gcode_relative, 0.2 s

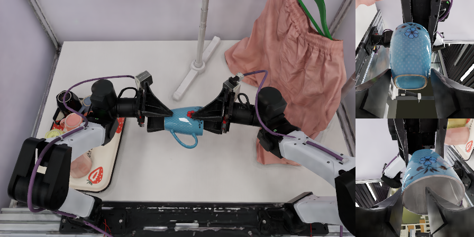R 221 -12 266, 20 98 -3, -6 -2 -100, 35. L 233 64 243, 0 -100 -1, 0 -1 100, 64. Camera -170 17 948, 50 3 -87, 1 -100 -3

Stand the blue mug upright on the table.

T1 G91 G1 X0.9 Y1.1 Z2.3 A0.2 B-0.7 C-0.1 S0.0
T2 G91 G1 X0.1 Y0.1 Z-0.7 A0.0 B0.2 C0.0 S23.0
